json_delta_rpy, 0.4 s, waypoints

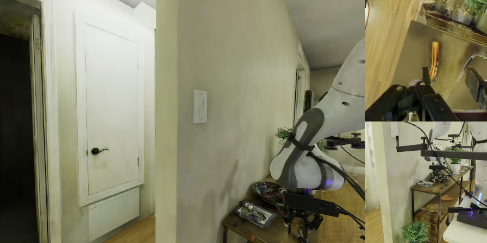R 420 -207 93, 0 -3 -100, 95 31 -1, 44. Camera 361 479 531, 69 -72 -5, -72 -69 1

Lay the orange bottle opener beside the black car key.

{"arm": {"position": {"x": -15.3, "y": 15.4, "z": 13.3}, "rotation": {"roll": 1.9, "pitch": -0.3, "yaw": -0.1}}}
